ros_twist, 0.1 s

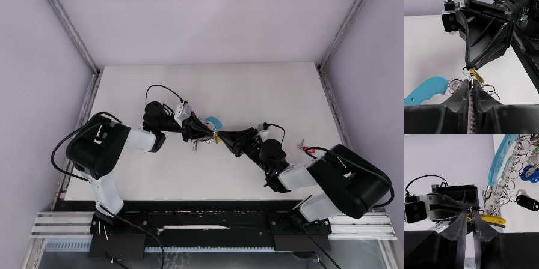R 273 -55 163, 77 64 -7, -9 0 -100, 3. L 281 -5 167, -13 -99 4, -99 13 3, 2. Camera -115 -1 853, 49 3 -87, 0 -100 -3

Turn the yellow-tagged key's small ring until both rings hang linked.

right_twist: {linear: {x: 0.005, y: -0.005, z: 0.003}, angular: {x: 0.01, y: -0.02, z: -0.04}}
right_gripper: {position: 0.018}
left_twist: {linear: {x: 0.000, y: 0.000, z: 0.000}, angular: {x: 0.00, y: 0.00, z: 0.00}}
left_gripper: {position: 0.000}
